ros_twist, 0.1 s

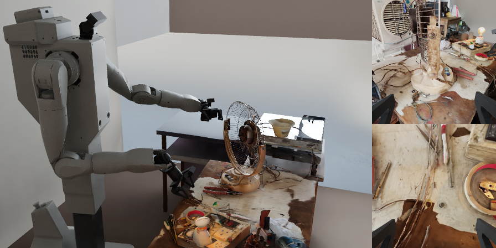R 568 -76 91, 63 1 -78, -19 -97 -16, 89. L 649 509 260, 46 -88 -11, -89 -46 1, 89. Base. Head 5 46. Camera 771 -1656 1019, -13 93 -34, 99 14 0

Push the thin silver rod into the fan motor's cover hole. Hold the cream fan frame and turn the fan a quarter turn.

right_twist: {linear: {x: 0.000, y: 0.000, z: 0.000}, angular: {x: 0.00, y: 0.00, z: 0.00}}
right_gripper: {position: 0.089}
left_twist: {linear: {x: 0.000, y: 0.000, z: 0.000}, angular: {x: 0.00, y: 0.00, z: 0.00}}
left_gripper: {position: 0.089}
cmd_vel: {linear: {x: 0.033, y: -0.033}, angular: {z: 0.02}}
head: {pan: 0.00, tilt: 0.00}
